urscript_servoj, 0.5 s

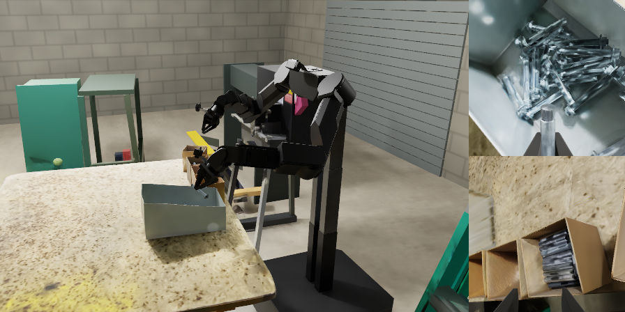R joints -27 45 25 -123 -99 -64 34, 445 -226 226, 68 38 -63, -22 -71 -67, 29. L joints 48 -33 -33 67 27 -38 -51, 614 264 160, 59 -24 -77, -71 -61 -35, 9. Camera 988 1687 817, -32 -88 -34, -94 34 0
servoj([-0.4710, 0.7844, 0.4344, -2.1510, -1.7313, -1.1218, 0.5887]) # right
rq_move(180) # right
servoj([0.8298, -0.5824, -0.5701, 1.1637, 0.4781, -0.6683, -0.8938]) # left
rq_move(233) # left

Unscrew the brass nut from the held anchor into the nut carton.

servoj([-0.5288, 0.4550, 0.5833, -2.0610, -1.5979, -0.9857, 0.5079]) # right
rq_move(176) # right
servoj([0.6143, -0.4528, -0.2189, 1.4523, 0.6746, -0.0435, -1.0665]) # left
rq_move(255) # left
